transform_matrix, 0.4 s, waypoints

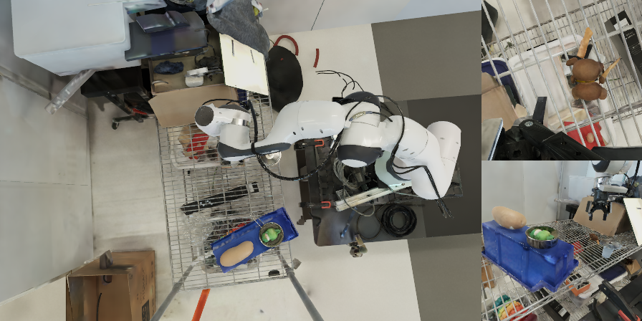R 670 -159 112, -20 4 -98, 25 97 -2, 88. Camera 633 78 1524, 0 -9 -100, -100 4 0
matrix: -0.945 0.253 -0.205 0.670 0.251 0.967 0.037 -0.159 0.208 -0.016 -0.978 0.112; gripper: 0.088

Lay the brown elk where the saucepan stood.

matrix: -0.943 0.262 -0.205 0.668 0.257 0.965 0.053 -0.156 0.212 -0.003 -0.977 0.139
